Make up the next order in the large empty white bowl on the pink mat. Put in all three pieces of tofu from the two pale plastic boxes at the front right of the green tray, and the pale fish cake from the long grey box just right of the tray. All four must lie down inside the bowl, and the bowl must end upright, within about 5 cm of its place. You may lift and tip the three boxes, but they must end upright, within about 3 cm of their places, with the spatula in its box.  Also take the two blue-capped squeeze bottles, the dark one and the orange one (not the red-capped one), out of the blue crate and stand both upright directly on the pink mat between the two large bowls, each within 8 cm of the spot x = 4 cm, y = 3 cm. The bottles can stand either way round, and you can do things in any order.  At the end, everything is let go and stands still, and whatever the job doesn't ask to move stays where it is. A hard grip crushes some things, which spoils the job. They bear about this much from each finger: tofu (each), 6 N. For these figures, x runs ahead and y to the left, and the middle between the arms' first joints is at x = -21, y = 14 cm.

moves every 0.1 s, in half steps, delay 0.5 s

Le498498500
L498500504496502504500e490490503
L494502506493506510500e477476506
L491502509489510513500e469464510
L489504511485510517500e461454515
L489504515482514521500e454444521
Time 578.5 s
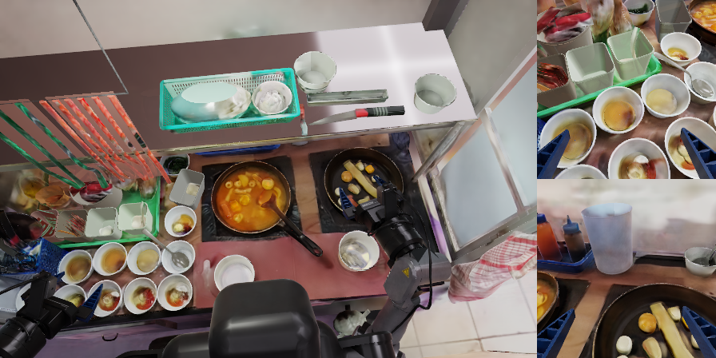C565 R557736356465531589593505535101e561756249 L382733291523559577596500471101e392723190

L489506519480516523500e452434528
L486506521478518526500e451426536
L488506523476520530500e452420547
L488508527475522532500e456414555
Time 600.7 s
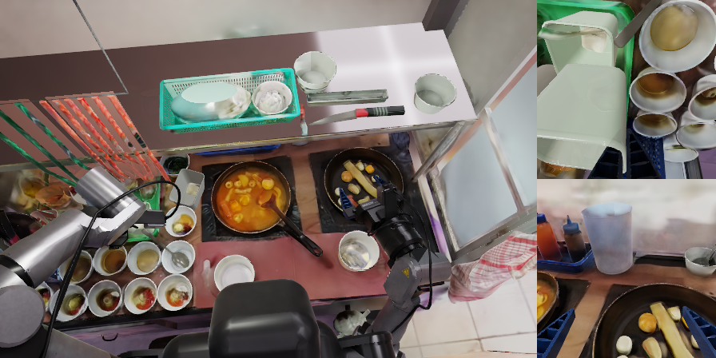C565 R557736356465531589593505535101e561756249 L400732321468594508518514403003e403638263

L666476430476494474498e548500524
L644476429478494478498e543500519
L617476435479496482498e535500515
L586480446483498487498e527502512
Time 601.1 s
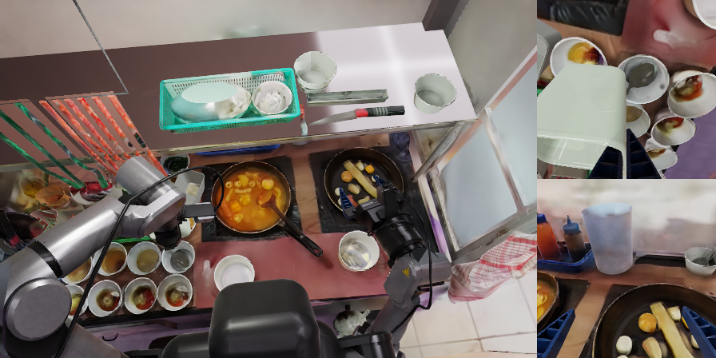C565 R557736356465531589593505535101e561756249 L438729315490600498531501405003e413635268

L549488468490500493498e515502507
L519496489e506502504
L506500498
hold
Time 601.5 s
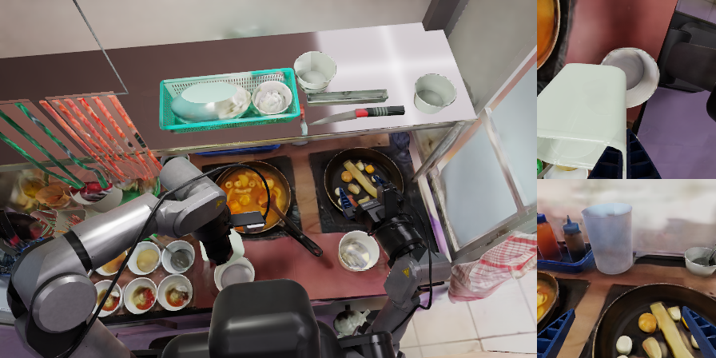C565 R557736356465531589593505535101e561756249 L471723301509598481535479408003e422635272

hold
hold
hold
L508510497495492488498
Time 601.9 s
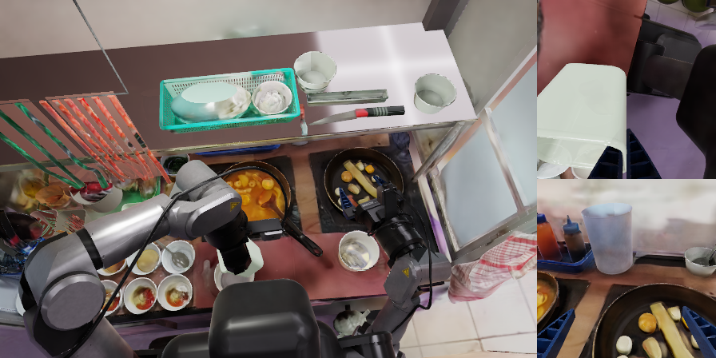C565 R557736356465531589593505535101e561756249 L479721295514596476533472410003e425635273

L516520495492484473498
L506514494493488481498
L505514492495490482498
L513516493494486471498
L507520490492482469498
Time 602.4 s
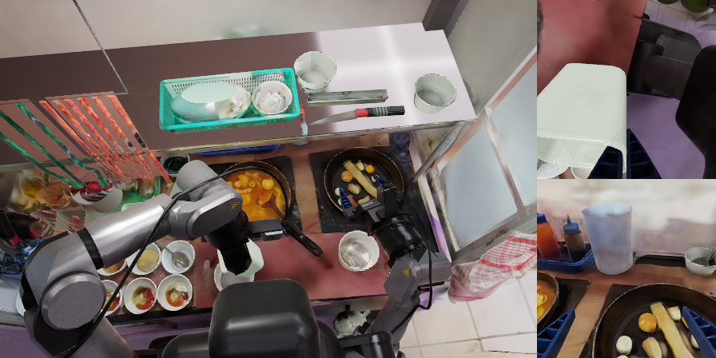C565 R557736356465531589593505535101e561756249 L480721295516596475534471410003e424636273

L507520490494482469498
L505516490496482468498
L503516492496482468498e423546486
L499516492496482468498
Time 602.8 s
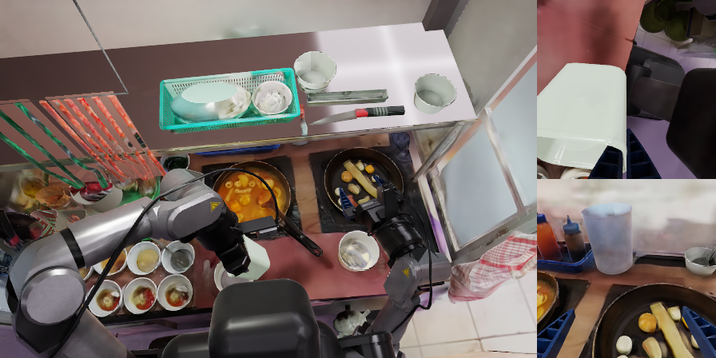C565 R557736356465531589593505535101e561756249 L483725294534590474536462415003e415639274

L499514492498484468498
L497514492498482468498
L497514492498482468498
L493512491500482468498
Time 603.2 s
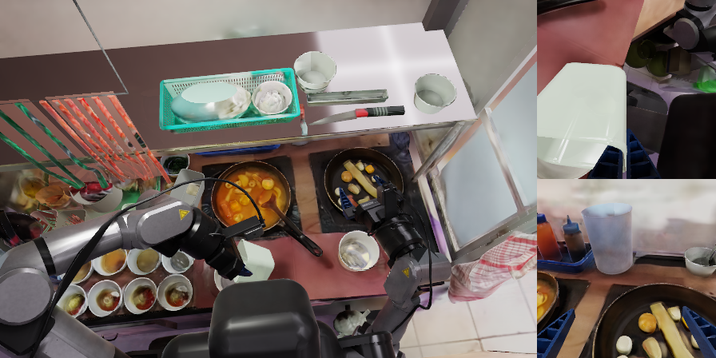C565 R557736356465531589593505535101e561756249 L485728292557579477537451421003e400646272

L491512491500482468498
L488512493500480468498
L486512495502480468498
L490508497499488482498
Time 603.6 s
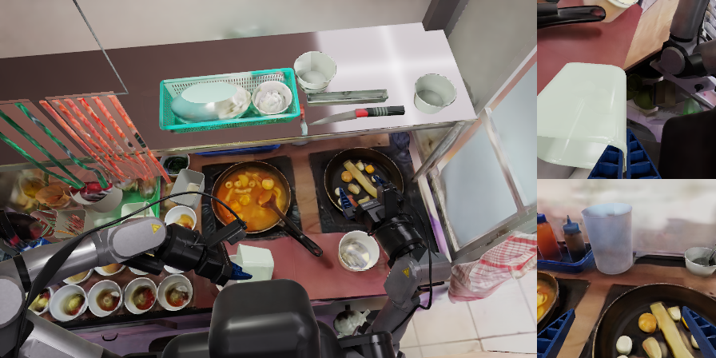C565 R557736356465531589593505535101e561756249 L485731291576563485533443425003e386656267

L490506497499490486498
L490504499506488480498
L486508497502488480498
L488506495501490482498
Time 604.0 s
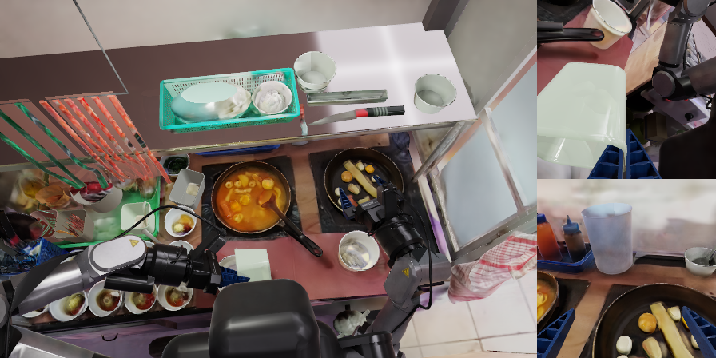C565 R557736356465531589593505535101e561756249 L483733290590543497528438427003e376668260

L488506499503488482498
L488506499503488484498
L490506499501490486498
L490504499503492488498
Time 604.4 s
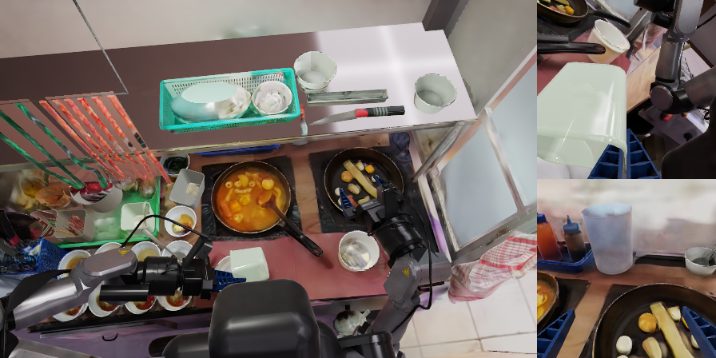C565 R557736356465531589593505535101e561756249 L481734290595530506525436427003e372674255

L492506499503494490498
L494504498503494490498
L494504498503494488498
L494504498503494488498
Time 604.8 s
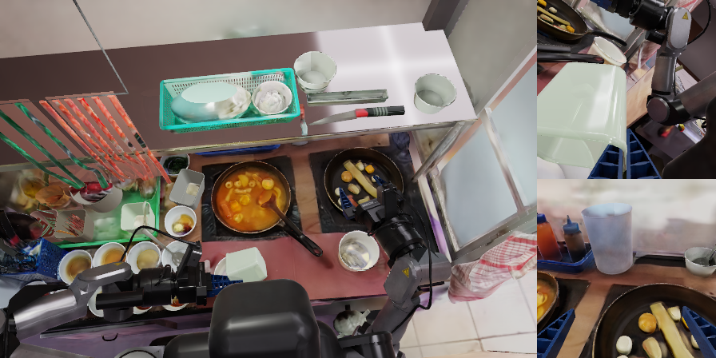C565 R557736356465531589593505535101e561756249 L479735289597518513522436427003e370679252

L496504498503494492498
L496504498503494492498
L496502498503494490498
L494504498503494490498e503510514
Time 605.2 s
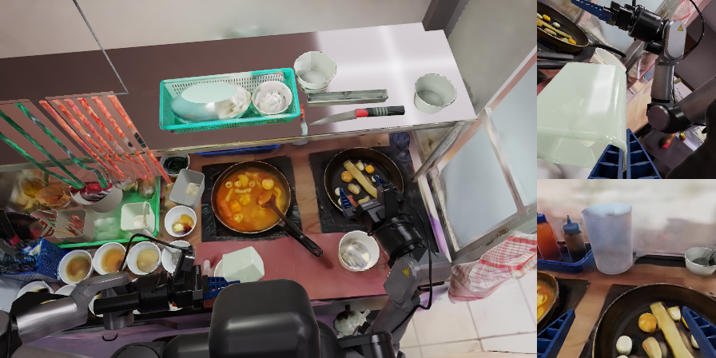C565 R557736356465531589593505535101e561756249 L478736289598510518520436426003e369683251

L494504498503494490498e505510516
L494506498503496490498
L494504498505496490498
L496504498
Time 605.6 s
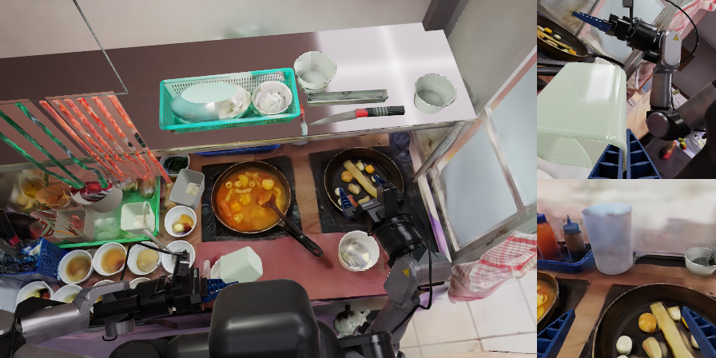C565 R557736356465531589593505535101e561756249 L477736289597502523519437425003e369686251

hold
hold
hold
L508498503493506514498
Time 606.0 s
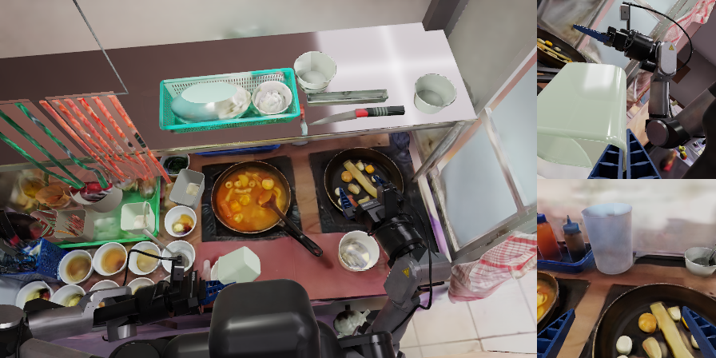C565 R557736356465531589593505535101e561756249 L476736289596494526517438423003e369689253

L514496505488514525498
L515484507492518527498
L515486507492518529498
L517486507494518530498
L518486505496518530498
